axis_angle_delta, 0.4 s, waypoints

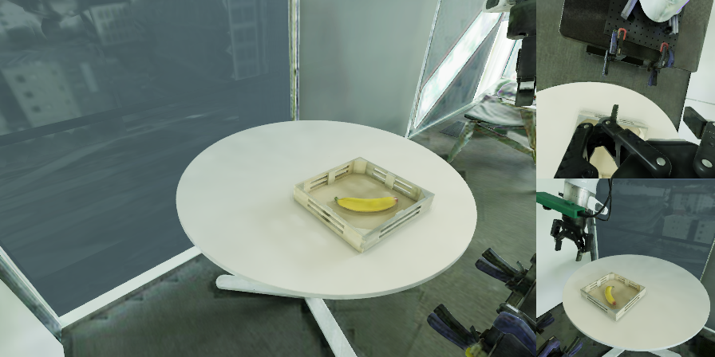R 349 -88 376, -27 19 -94, -19 95 25, 88. Camera 231 554 563, 68 -48 -56, -60 -80 -4

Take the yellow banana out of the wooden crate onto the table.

position: 14.6 0.9 -10.9; rotation: -0.18 -0.45 0.87 20.5
